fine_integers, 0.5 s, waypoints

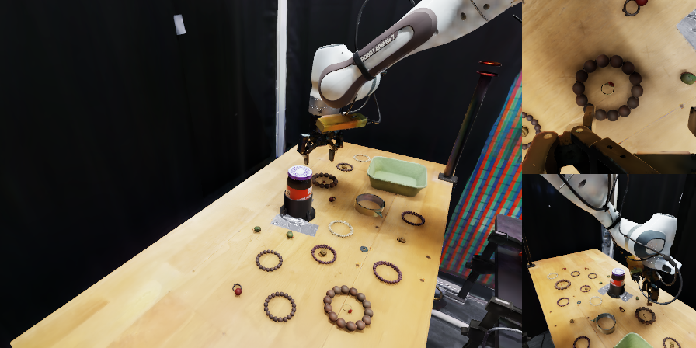R 700 -63 82, 0 -1 -100, 55 84 -1, 88. Camera 357 658 484, 55 -67 -50, -78 -63 -1
69976,-6299,8219,8972,30092,-137,8760

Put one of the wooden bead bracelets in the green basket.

70340,-6005,8113,9199,30055,-34,8760
